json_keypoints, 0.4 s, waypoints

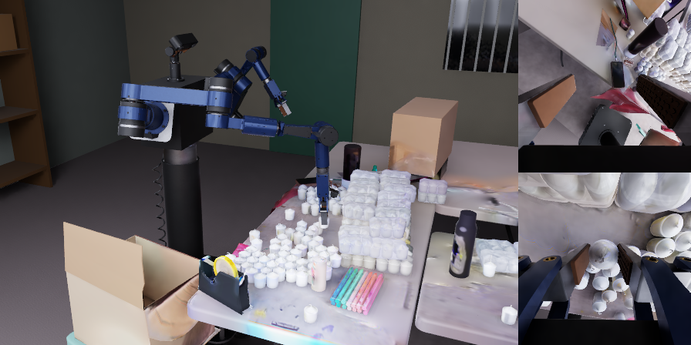R 611 -162 89, 8 1 -100, 17 -99 0, 35. L 273 485 298, 55 0 -83, 47 -83 31, 75. Camera 932 -1742 847, -32 88 -34, 94 34 0
{"right": {"points": [601.2, -163.1, 209.0, 606.2, -134.6, 89.3, 615.5, -188.8, 89.4]}, "left": {"points": [206.7, 484.9, 398.0, 295.4, 445.5, 313.0, 250.7, 524.0, 283.2]}}

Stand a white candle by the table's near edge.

{"right": {"points": [603.5, -163.2, 216.6, 609.3, -139.2, 97.0, 616.9, -184.2, 97.0]}}
